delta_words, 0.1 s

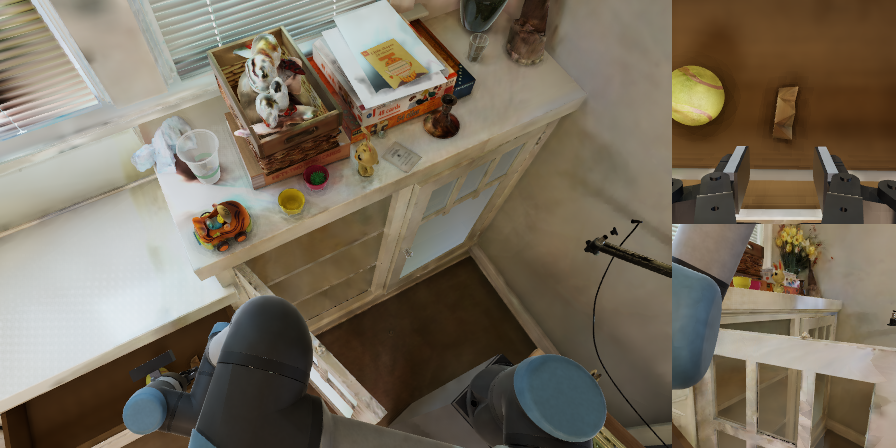R -373 1132 156, -11 94 33, 88 -7 47, 38. Camera 1256, 1 89 46, 100 -1 0

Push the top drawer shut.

R right 2 up 2 near 63 tipaway 4 ccw 1 tipright 5 open 1
